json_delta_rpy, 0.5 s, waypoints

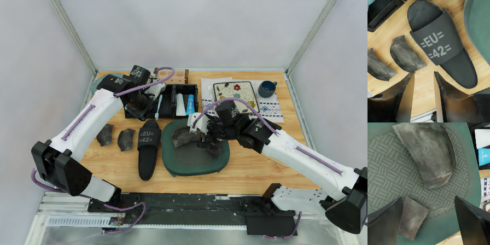R 216 -47 200, 28 67 -69, 96 -15 25, 63. L 297 191 212, 37 -11 -92, -58 -80 -13, 26. Camera -112 13 856, 51 2 -86, 2 -100 -1

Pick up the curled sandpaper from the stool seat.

{"right": {"position": {"x": -27.2, "y": -42.5, "z": -16.0}, "rotation": {"roll": 33.2, "pitch": 1.6, "yaw": -23.6}}, "left": {"position": {"x": -11.3, "y": -138.2, "z": -20.0}, "rotation": {"roll": -0.7, "pitch": 1.2, "yaw": -27.0}}}
